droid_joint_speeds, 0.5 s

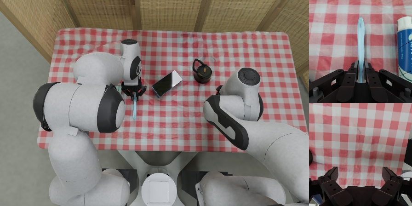R joints 2 -21 -2 -163 -1 142 42, 352 -245 163, -1 0 -100, -100 -7 1, 85. L joints -3 26 -7 -124 -3 123 126, 428 153 33, -46 -2 -89, -2 100 -1, 10. Camera 69 42 1092, 30 1 -95, 3 -100 0

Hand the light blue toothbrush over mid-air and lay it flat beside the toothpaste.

[0.00, 0.00, 0.00, 0.00, 0.00, 0.00, 0.00, 0.00, 0.00, 0.03, 0.00, 0.00, 0.00, 0.02, 0.00, 1.00]
